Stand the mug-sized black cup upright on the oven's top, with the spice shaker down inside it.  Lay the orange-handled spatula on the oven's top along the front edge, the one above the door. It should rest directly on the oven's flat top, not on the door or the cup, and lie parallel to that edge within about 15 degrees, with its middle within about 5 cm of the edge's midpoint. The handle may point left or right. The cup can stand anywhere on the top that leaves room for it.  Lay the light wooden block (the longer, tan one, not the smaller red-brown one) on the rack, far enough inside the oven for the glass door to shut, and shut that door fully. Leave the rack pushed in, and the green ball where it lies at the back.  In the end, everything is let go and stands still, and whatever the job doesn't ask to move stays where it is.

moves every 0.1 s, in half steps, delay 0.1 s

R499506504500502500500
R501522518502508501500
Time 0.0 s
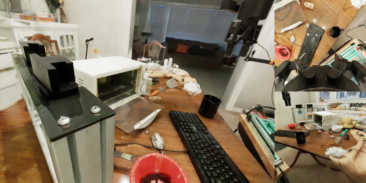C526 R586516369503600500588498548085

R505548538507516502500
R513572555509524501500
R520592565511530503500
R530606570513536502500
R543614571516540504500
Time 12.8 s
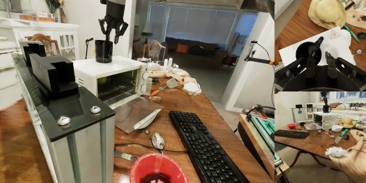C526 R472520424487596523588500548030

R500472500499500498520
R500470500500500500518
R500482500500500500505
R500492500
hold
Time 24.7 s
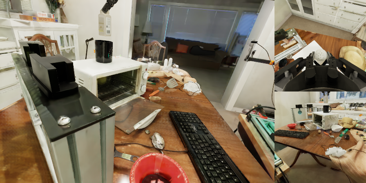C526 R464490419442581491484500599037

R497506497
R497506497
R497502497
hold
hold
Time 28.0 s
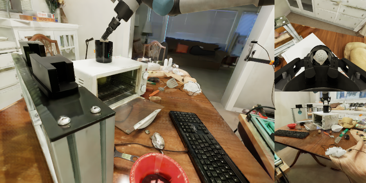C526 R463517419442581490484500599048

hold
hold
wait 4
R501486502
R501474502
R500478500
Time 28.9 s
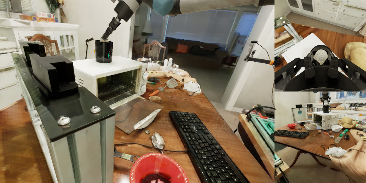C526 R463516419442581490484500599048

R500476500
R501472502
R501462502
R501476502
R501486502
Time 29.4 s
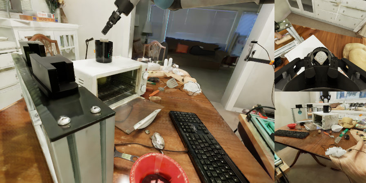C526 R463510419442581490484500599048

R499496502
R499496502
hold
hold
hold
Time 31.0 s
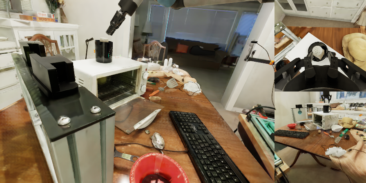C526 R470512424446584493504511599048

R575514540476556482500
R582516542473562481500
R588518540473564481500
R591516539473566481500
R592516535475566480500
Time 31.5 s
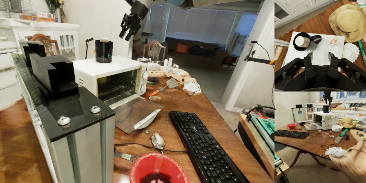C526 R487516433457590497550526583048

R593514532477566480500
R592514526480566481500
R589512523482562482500
R581512519485558486500
R574510517488552487500
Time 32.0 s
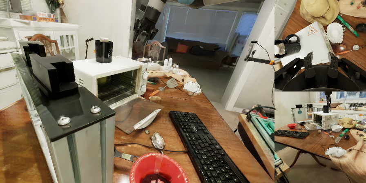C526 R507520440470596500587527542048

R564508512488546489500
R555506508491538490500
R542504506493526492500
R526502503496516495500
R513498500499506498500
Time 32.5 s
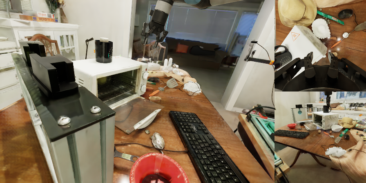C526 R520523443478598500597521511048

R506496498
R504496499
hold
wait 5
R501510502499504498500
R504540507497514497500
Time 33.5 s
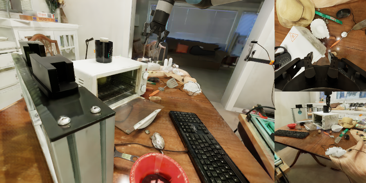C526 R521523443479598501597521509048

R510582512494528494500
R519622513493540490500
R527650513491550486500
R536668508491556484500
R544676501491560484500
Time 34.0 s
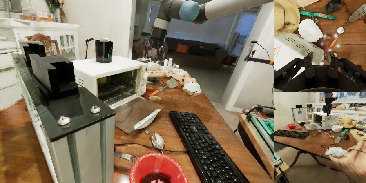C526 R525545446486599501597514482048

R550672493493560483500
R553658488493556485500
R550636485496548487500
R541604485496538489500
R528568487498524492500
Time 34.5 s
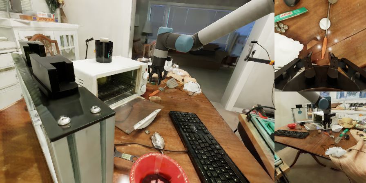C526 R536579444498600501581502442048

R511532495499510496500
R503514497
R499508498
R499508498
R499506498
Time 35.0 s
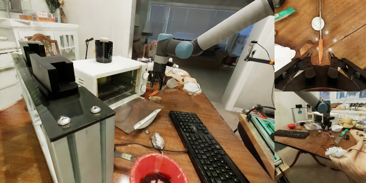C526 R539584443500600501577500436048

R499506498
hold
hold
hold
hold
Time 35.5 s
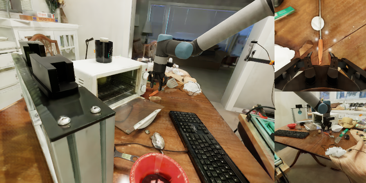C526 R539585443500600500577500436048

hold
R500510500500500500479
R500518500500500500479
R501524502500500500481
R501522502
R502520501
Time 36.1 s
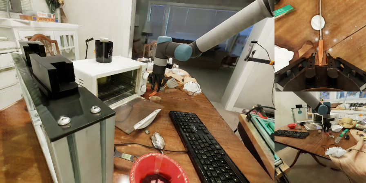C526 R538588443500600500577500436027

R504518501
R504514499
R504514501
R502512501
R502510501500500500473
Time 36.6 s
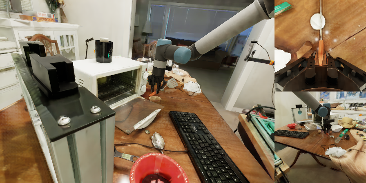C526 R538591443500600500577500436027

R502504499500500500473
R502502499500500500475
R504502499498500501482
R504502499498500501482
R504502499499500498482
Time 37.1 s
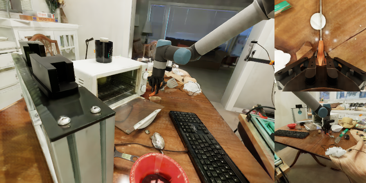C526 R538592443500600500577500436018

hold
hold
hold
hold
R502490499
R502478499
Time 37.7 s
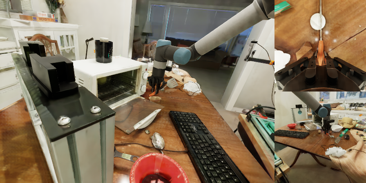C526 R539592443501600500577500436018

R500466500
R499470502
R499480502
R499490502
R497490505
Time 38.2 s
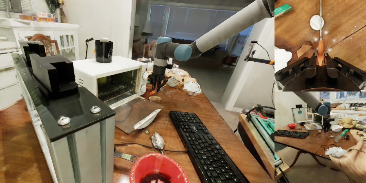C526 R539588443501600499577499436018

R497490505
R497490505
R499494502
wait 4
R500498500501498502490
R502494499501494502490
R503488497500488500490
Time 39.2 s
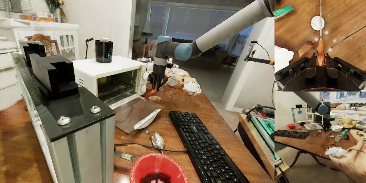C526 R539587443500600500577500437018

R505482494500484500490
R505476490500478500490
R509470487498472501490
R510466484498466499490
R511462482499460498490
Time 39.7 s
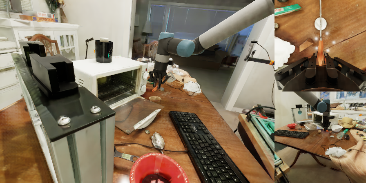C526 R540581442500600500587500450018

R513458481500456500490
R516454478500452500490
R517452474498450501490
R518450471499448498490
R518448471499446498490
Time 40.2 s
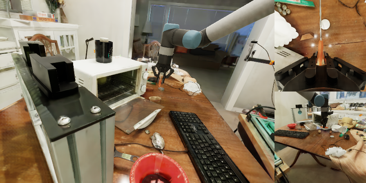C526 R543571438500600500599500484018

R520448471499442498490
R522448468500440500490
R523448466500438500490
R524448463500440500490
R526448463498438499490
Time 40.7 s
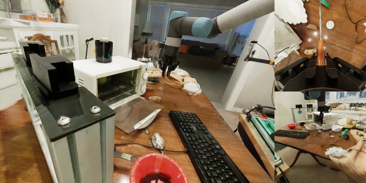C526 R548558432500600501595500530018

R526450463498438499490
R526452463498438499490
R526454463500440500490
R528456460500442500490
R526458461499444498490
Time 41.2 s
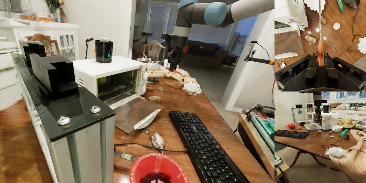C526 R553546424500600500570500571018

R526462463499446498490
R525464465499446498490
R525468465498450501490
R524470468498454499490
R522476468498458499490
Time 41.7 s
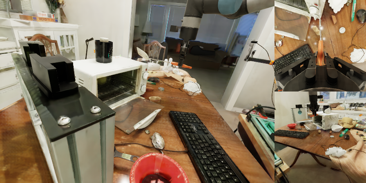C526 R559537417500600500535500594018

R519478473499462498490
R517482474500466500490
R514486477500472500490
R513490479500478500490
R508494485498484499490
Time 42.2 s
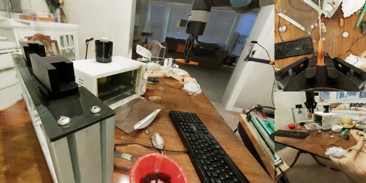C526 R563531411500600501509499600018

R505498490498490499490
R502502493
R501504498
R501504498
R499504498
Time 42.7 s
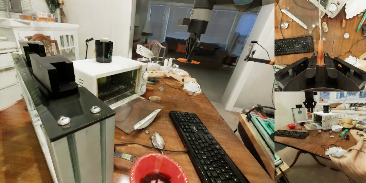C526 R564530410500600500503500600018

R499504498
R499504498
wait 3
R490498503500496500490
R463492516500484500490
R426484533500466500490
R386482545500450500490
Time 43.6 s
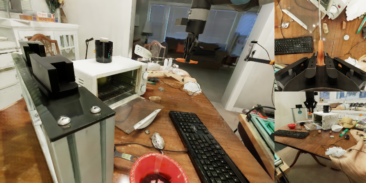C526 R560530412500600500497500600018

R358484550500438500490
R334494546500430500490
R326504539500426500490
R325516528500428500490
R337524514500432500490
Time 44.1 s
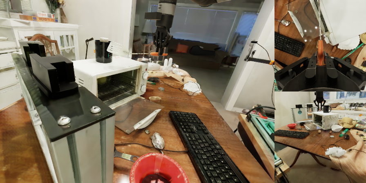C526 R526528422500600500448500585018

R359530503500442500490
R389528498500454500490
R430520496500470500490
R468508499500486500490
R493502498
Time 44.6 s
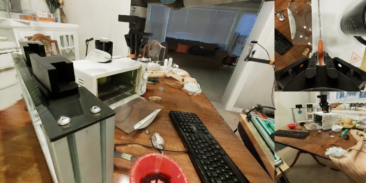C526 R500534422500600500420500560018

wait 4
R498510501
R498522501
R500528500
R500528500
R500526500
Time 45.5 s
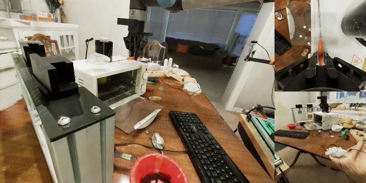C526 R499537422500600500420500559018

R500518500
R500514500
R500512500
R500512500500500500523
R502508499500500500523
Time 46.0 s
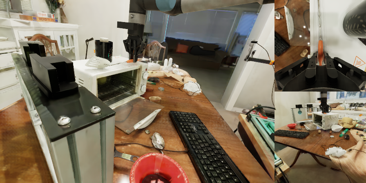C526 R499540422500600500420500559018

R502506499500500500523
R502502499500500500513
hold
hold
hold
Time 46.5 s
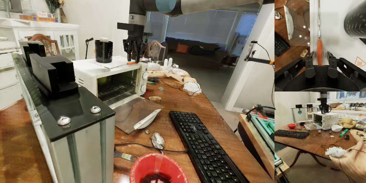C526 R499541422500600500420500559040

hold
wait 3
R500488500
R500476500
R500468500
R500468500500500500520
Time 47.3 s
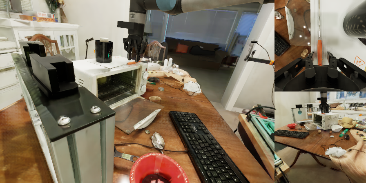C526 R499539422500600500419500559040

R498466501500500500520
R498472501500500500518
R498484501500500500505
R500494500
hold
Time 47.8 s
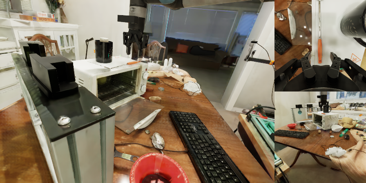C526 R499534422500600500419500559060

hold
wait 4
R506502505497504505500
R519504515490516514500
R542504529479532527500
R562500538470546538500
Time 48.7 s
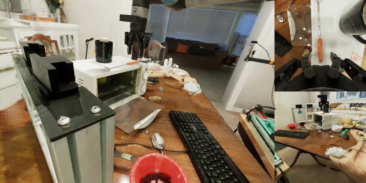C526 R501534424495600496423499564060

R576492542465554548500
R583484538462556553500
R585476531464552555500
R580470522469546549500
R567470513477536541500
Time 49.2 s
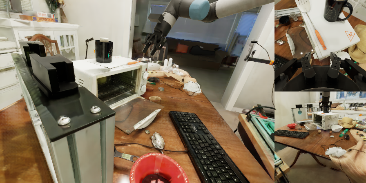C526 R518530431452586480456496590060

R546480507485522526500
R521492502493510511500
R507502502
R502504501
R502504501
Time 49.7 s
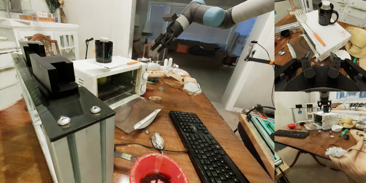C526 R526526433437575480469499595060

R502504501
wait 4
R500512500
R501542502
R505582503499500502500
R509618501499502504500
R517642493497504505500
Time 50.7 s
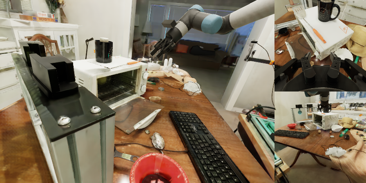C526 R526536433437575480469499595060

R522654483497504505500
R529656470497504505500
R533646458497504505500
R535630452497504505500
R533606452
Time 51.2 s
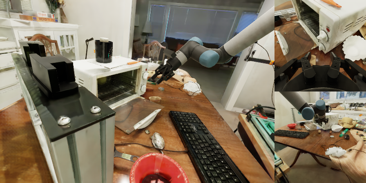C526 R531567428434572481472499596060

R527578458497502503500
R518546471
R507520488
R501506496
hold
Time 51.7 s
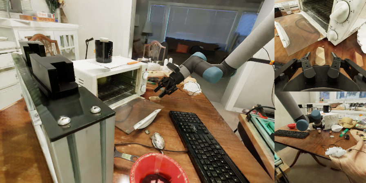C526 R537583420432571481474500596060

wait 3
R498510501
R498520499
R498524499500498500500
R497522497
R496520499
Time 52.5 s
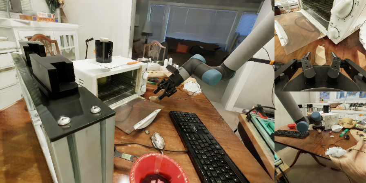C526 R537586420432571481473500596060

R496518499500498500500
R498516499
R497510497
R497510497
R497510497
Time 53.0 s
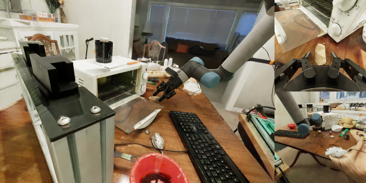C526 R537590420432571480472500596060

R498508499500498500460
R498502499500498500460
R498500499500498500460
R498500499500500500460
R498500499500500500468
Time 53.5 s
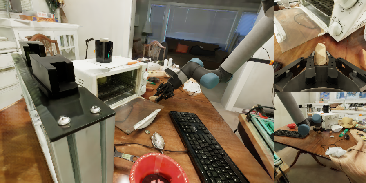C526 R536591420432571480472501596032

R500500500500500500468
R500500500500500500468
hold
hold
hold
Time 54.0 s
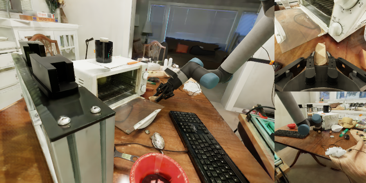C526 R536591420432571480472501596032

hold
R500488500
R500476500
R500466500
R500474500
R500484500
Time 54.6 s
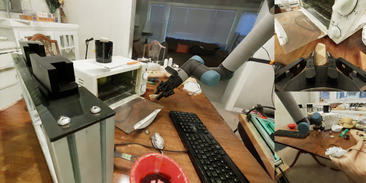C526 R536587420432571480472501596032

R500494500
R500496500
hold
hold
hold
hold
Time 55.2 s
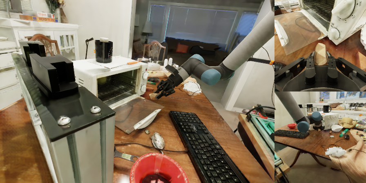C526 R536586420432571480472500596032

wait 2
R500484492501502498490
R500442473503508491490
R502392445507516483490
R510356422511524480490
R521350410514528483490
R527370417511528488490
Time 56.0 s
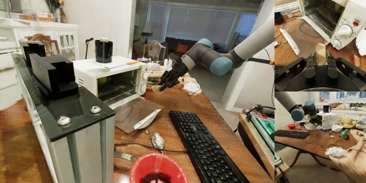C526 R537566410438578491483498598032

R522414441508520493490
R510462472503510497490
R504492493
hold
hold
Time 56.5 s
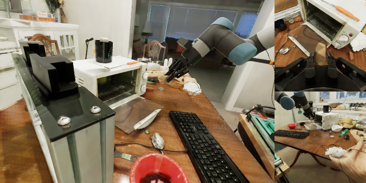C526 R541552400441581501494494600032

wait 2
R496504501
R484508509502506499490
R465516517506514498490
R447522525508522500490
R431528527511526503490
R418530527511532507490
R406532520512536511490
